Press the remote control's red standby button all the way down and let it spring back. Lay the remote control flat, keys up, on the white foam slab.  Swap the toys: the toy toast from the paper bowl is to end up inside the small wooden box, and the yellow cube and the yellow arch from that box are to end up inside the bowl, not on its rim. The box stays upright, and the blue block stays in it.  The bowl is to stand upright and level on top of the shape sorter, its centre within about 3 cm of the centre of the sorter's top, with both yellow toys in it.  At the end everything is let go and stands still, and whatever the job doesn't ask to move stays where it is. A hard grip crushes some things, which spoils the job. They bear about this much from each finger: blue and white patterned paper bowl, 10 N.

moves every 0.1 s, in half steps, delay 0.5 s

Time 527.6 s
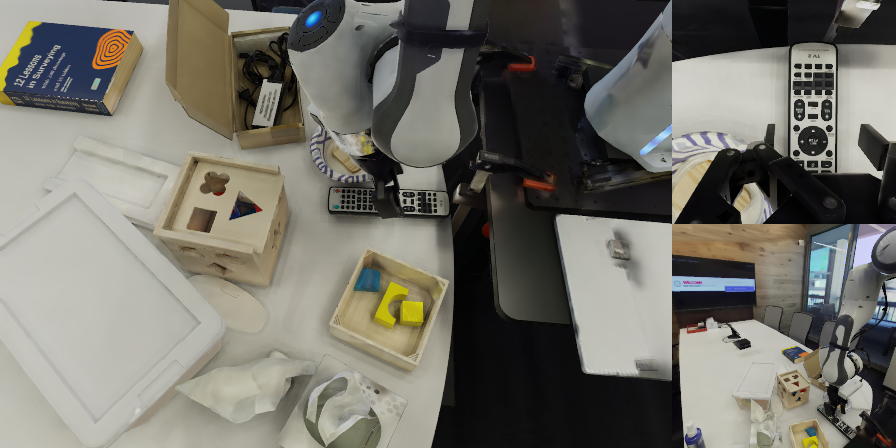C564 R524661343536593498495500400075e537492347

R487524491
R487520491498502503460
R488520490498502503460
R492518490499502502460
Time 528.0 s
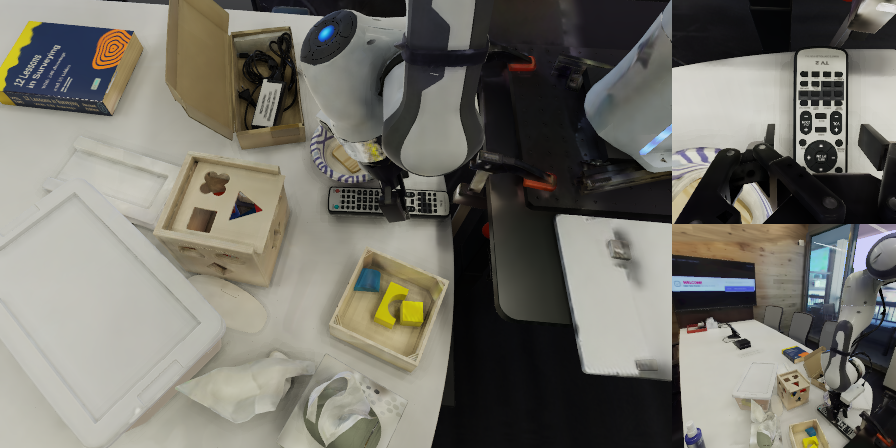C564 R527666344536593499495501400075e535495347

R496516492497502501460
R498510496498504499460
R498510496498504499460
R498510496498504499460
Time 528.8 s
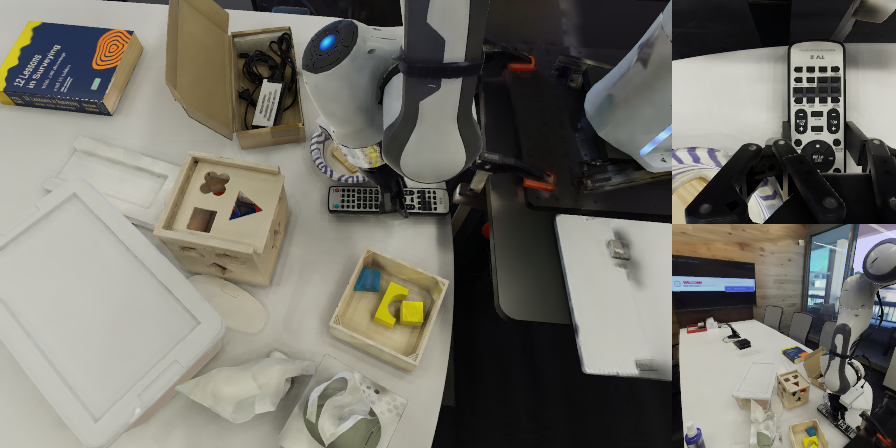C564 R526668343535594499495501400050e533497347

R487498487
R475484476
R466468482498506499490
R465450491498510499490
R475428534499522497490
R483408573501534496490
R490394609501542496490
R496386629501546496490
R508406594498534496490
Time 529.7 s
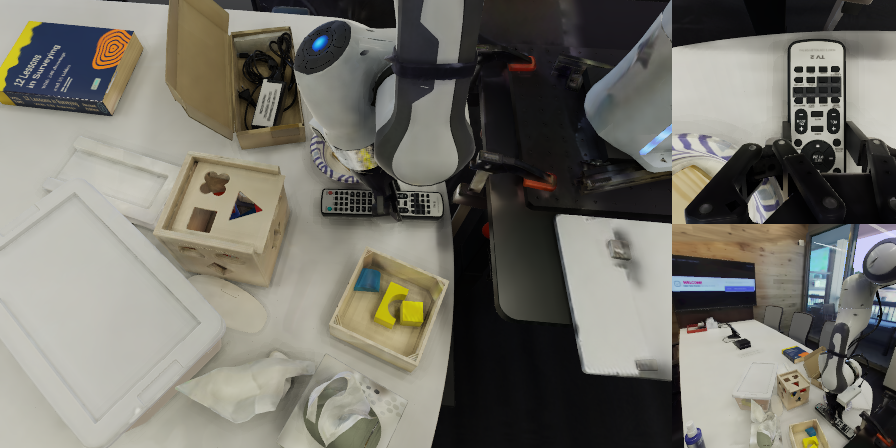C564 R521667341533594498494500400050e534496348

R517430550498520496490
R522454510497508498490
R523470491
R522476488
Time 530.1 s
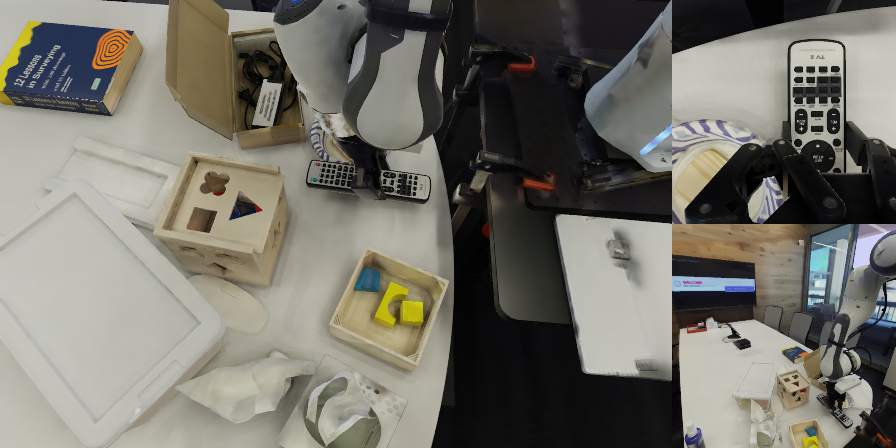C564 R516660351533594494479501402050e537491352

R517476489
R513476492
R506480494
R503486499
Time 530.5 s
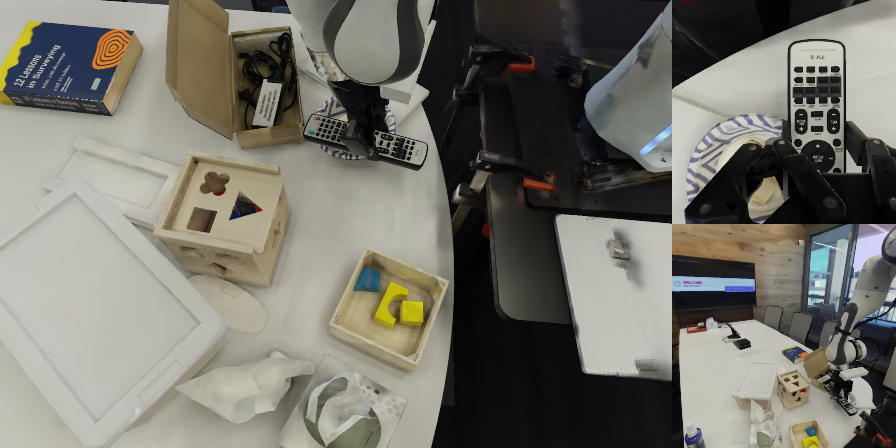C564 R516653361531594490468501405050e542485359

R502494501
hold
R501506503
R499506504
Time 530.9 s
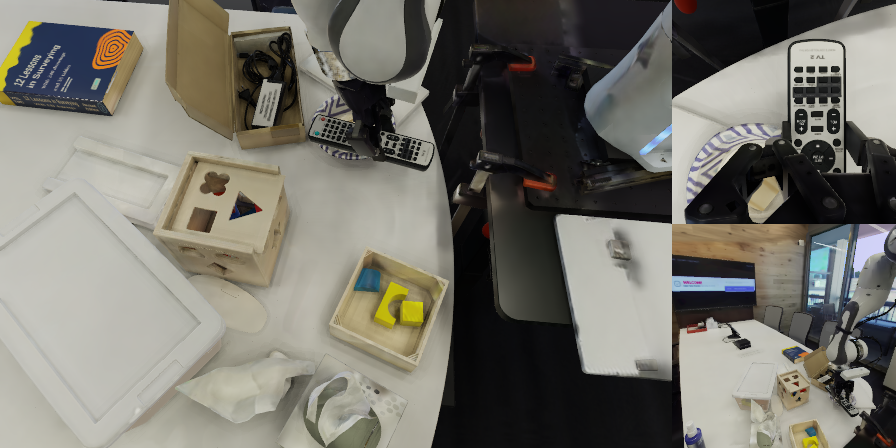C564 R518650360532594489467500406050e544483358

R498506503
R498506503
R498506503
R498506503
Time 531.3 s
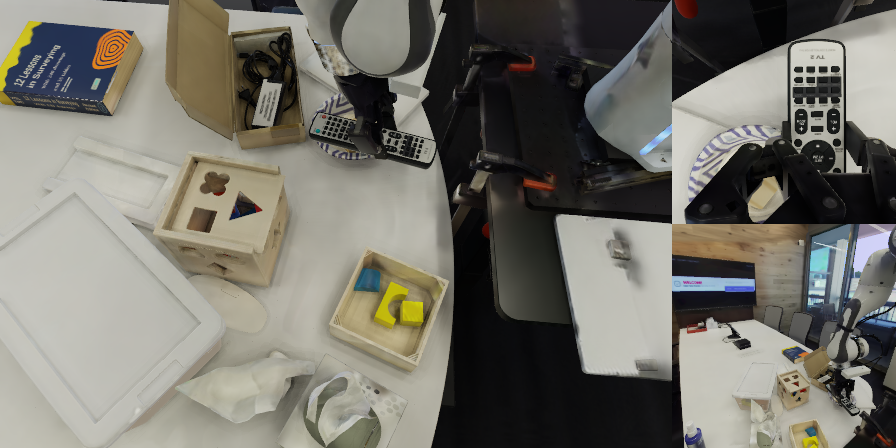C564 R518649359532594489468500405050e546482358

R498506503
R498506503
R496506502
R496504502
R494504501
R494502501
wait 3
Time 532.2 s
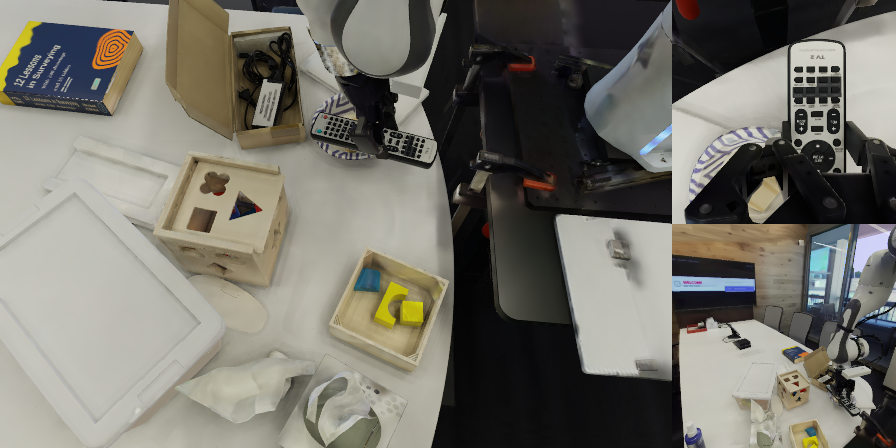C564 R518649360533594489468500405050e545482358

hold
hold
R498500528500504500490
R497500555500510500490
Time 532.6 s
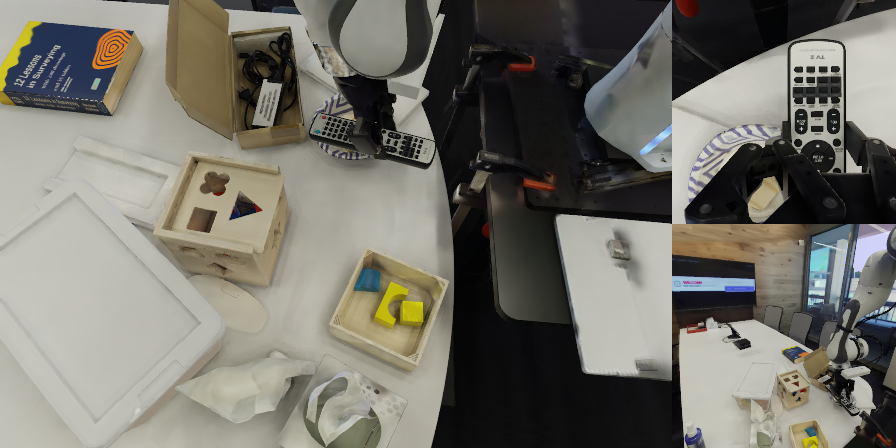C564 R518650360533594489468500405050e545483358

R496500582500514500490
R495500595498518499490
R495500598497518498490
R497500570497514498490
R495500566497514498490
R495500566497516498490
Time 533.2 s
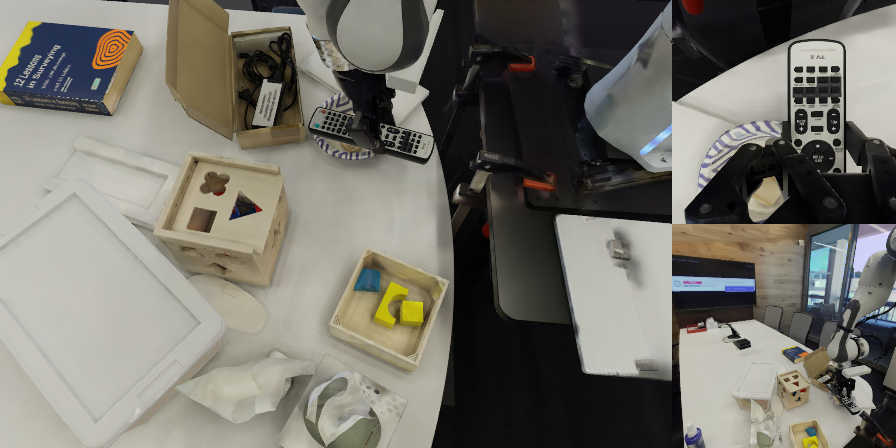C564 R517650366532594489465501406050e545483360

R494500578497518498490
R495500562497514498490
R495502569497516498490
R496504572497518498490
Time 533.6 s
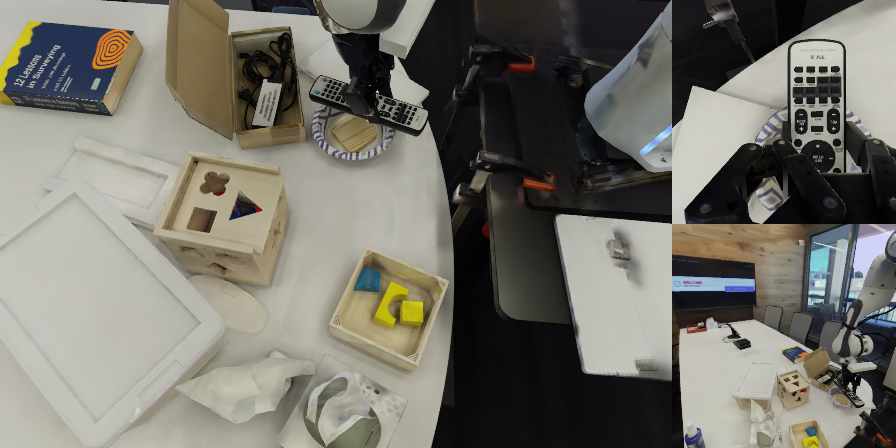C564 R517650379531594487458501409050e545484366

R494504582497522498490
R496504564497516498490
R494518563497516498490
R494532563497518498490
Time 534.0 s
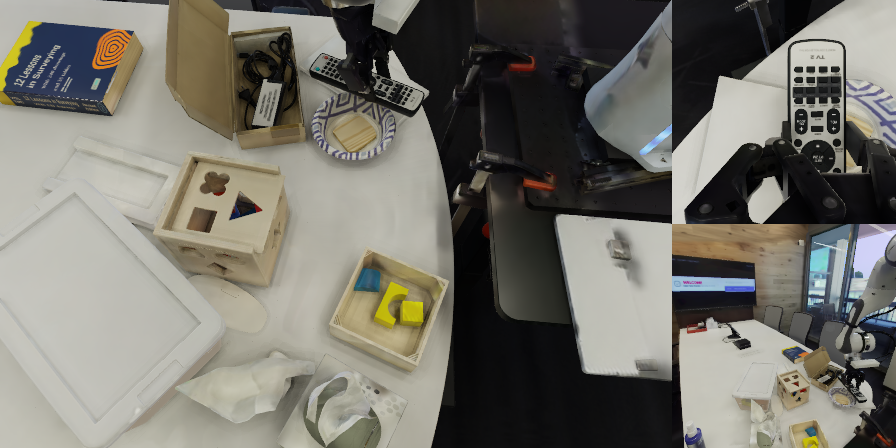C564 R516649390529594484451501413050e545485370

R494538560497518498490
R496552543497514498490
R497558522497510498490
R497558505496506499490
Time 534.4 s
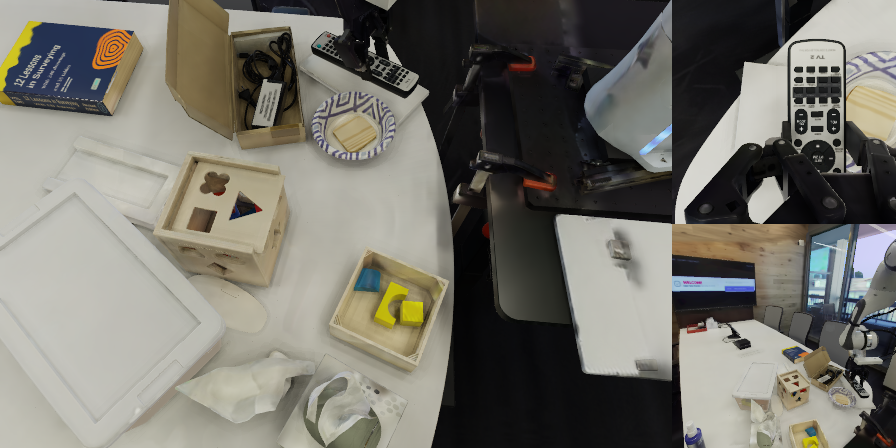C564 R515650403528594482442501418050e544488376

R493546496
R492540494
R489534495
R489530498
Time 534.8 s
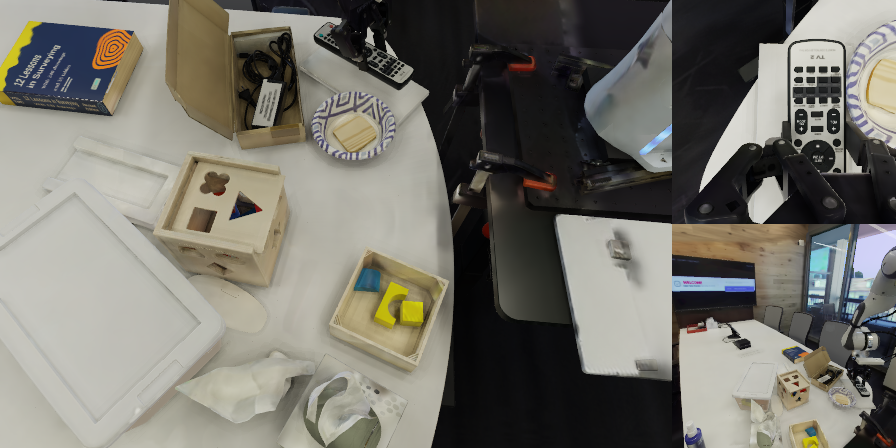C564 R515656411527594479436501423050e542493381

R489528498
R491528499
R492526497
R492526497
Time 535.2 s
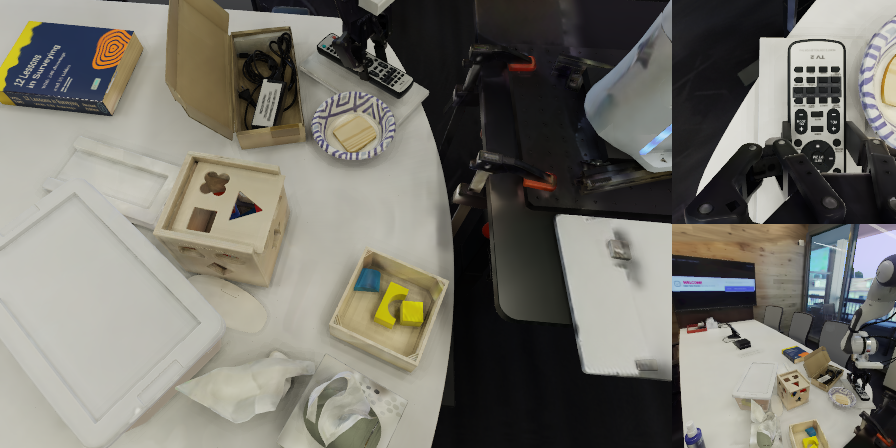C564 R516661410528593478436501423050e539498383

R492522497
R492516497
R492512497
R493510496498502503516
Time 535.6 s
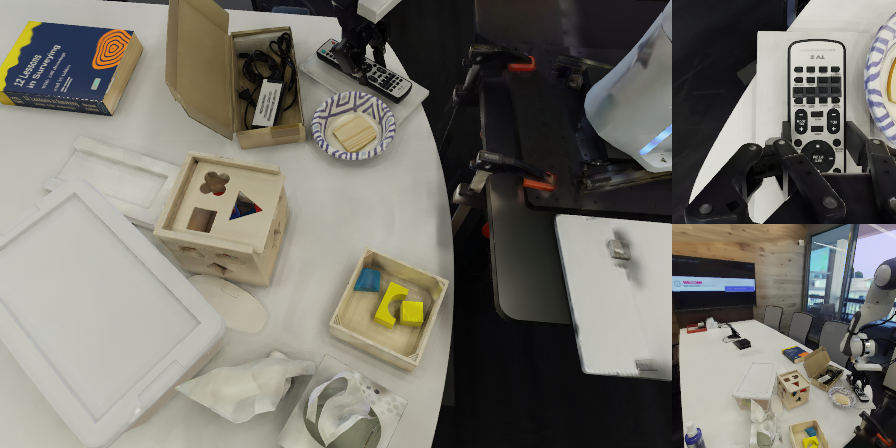C564 R516665411528593478436501423050e537501383

R493508496498502503516
R493508496499502502516
R497506498499500502509
R499504497
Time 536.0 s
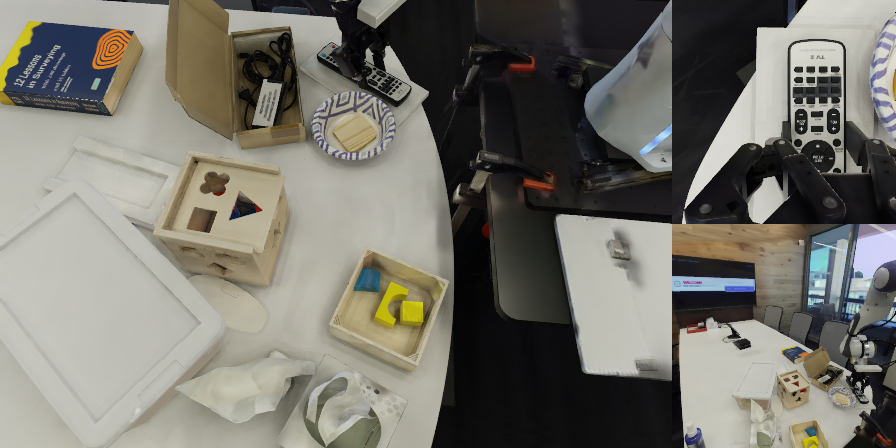C564 R515666411528593478436501423050e537502384

hold
hold
hold
hold
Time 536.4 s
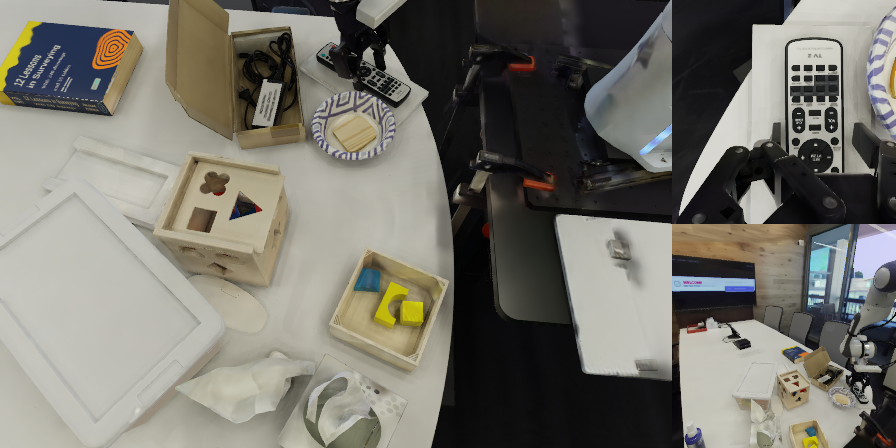C564 R514667410527594477435500424066e537503385

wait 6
R496478507
R490456512
R483432511
R481410507
R485420471506506502500
R490436438513514506500
R503458430514514504500
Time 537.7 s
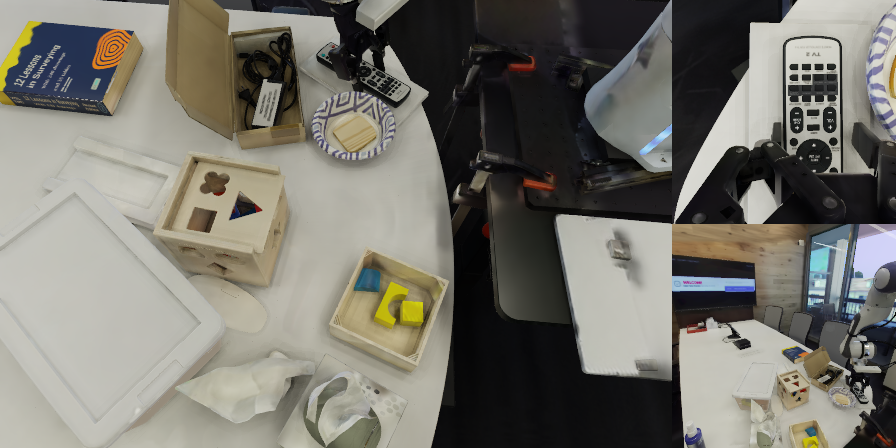C564 R514667410526594477435499424065e537502385

R507476413516516508500
R507486406517520511500
R506490401517522514500
R506490396517522514460
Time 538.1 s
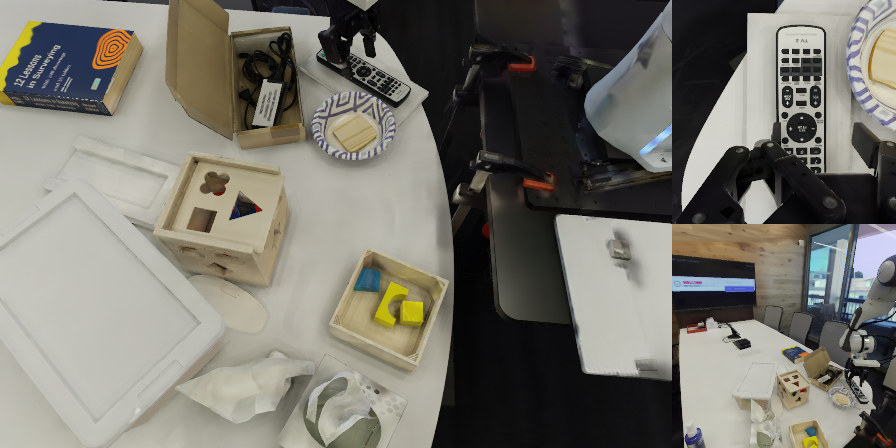C564 R509659411523595478435498424065e540497383

R506490401517522514460
R506488411516520513460
R506486430512518510460
R506486444512516508460
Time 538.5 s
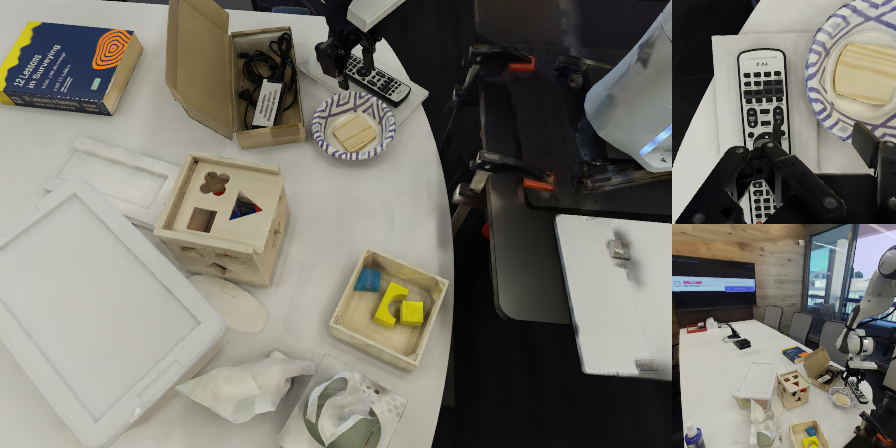C564 R507657398515598485430500428065e540492376

R505486456510516507469
R506486461508514506479
R507488464507512504489
R507488468507512504500
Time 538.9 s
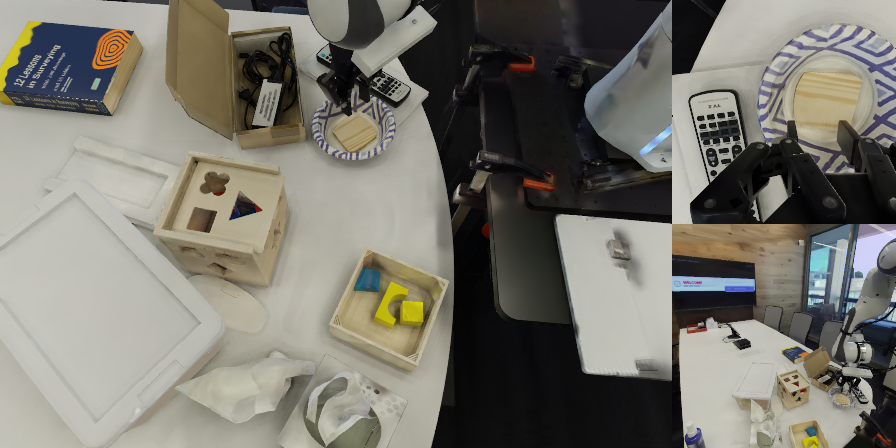C564 R506658386508599491426500433036e539491370

R506490473505510503500
R505490474505510503500
R507492476505510503500
R507492476505510503500
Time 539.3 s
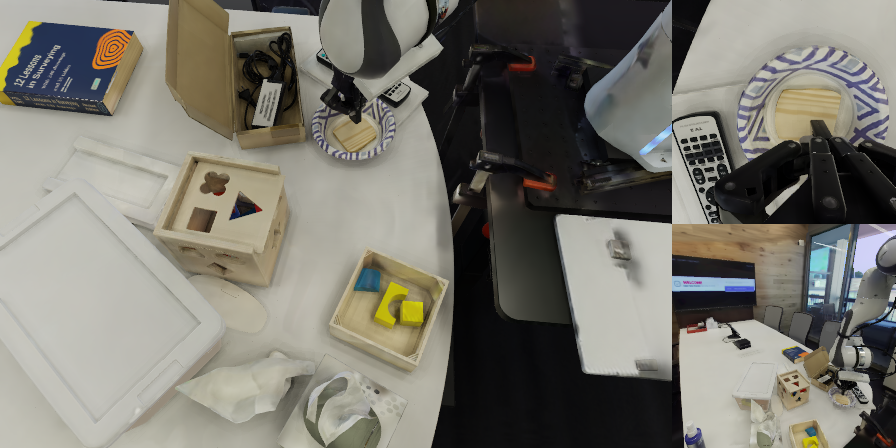C564 R506658379504600496423500436000e539491365

R508494481503508502500
R509494487502508501500
R508494491503508499500
R509494494503508499500
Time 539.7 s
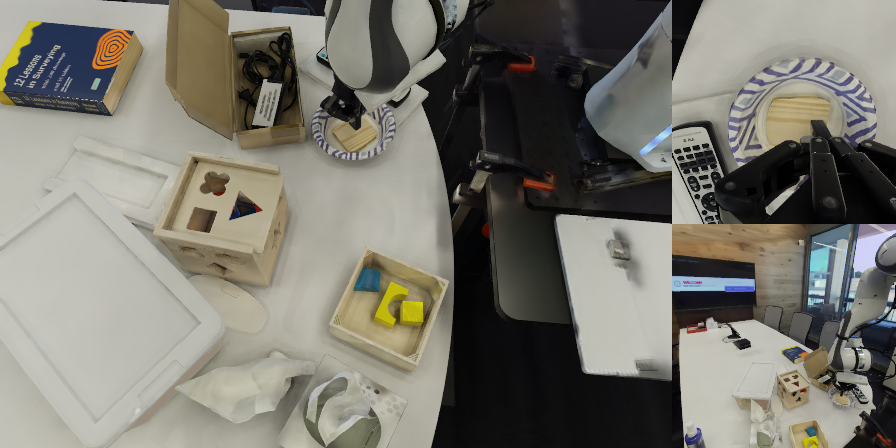C564 R506658376502600498422500438000e538491364

R509494494503506499500
R508494496503506499500
R507494497
R504494501
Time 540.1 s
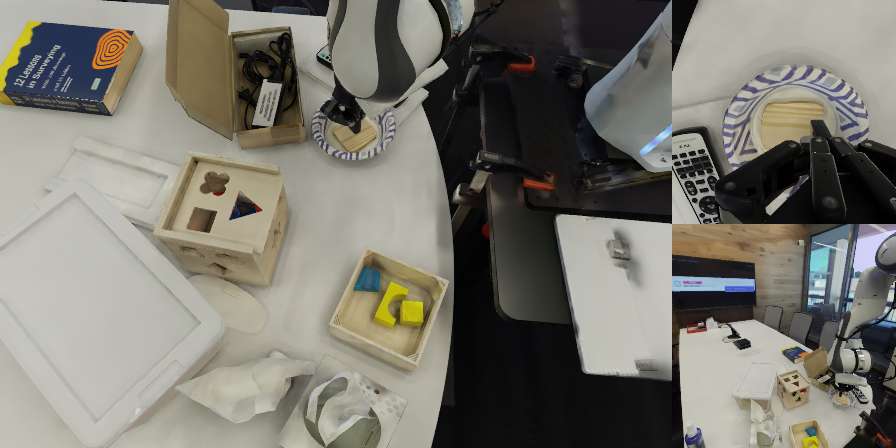C564 R506658374500600499421500439000e538491362

R503494502
R501494503
R501496503
hold
